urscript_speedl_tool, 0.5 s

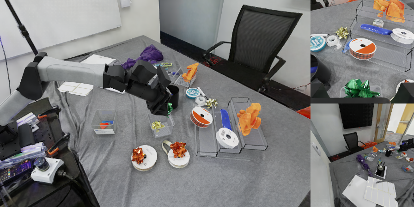R 7 501 505, 75 64 16, 21 0 -98, 41. Camera 623, -4 67 74, 100 6 0

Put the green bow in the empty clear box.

speedl(in_tool([-0.035, 0.001, 0.029, -0.01, -0.03, 0.00]), a=5)
rq_move(120)
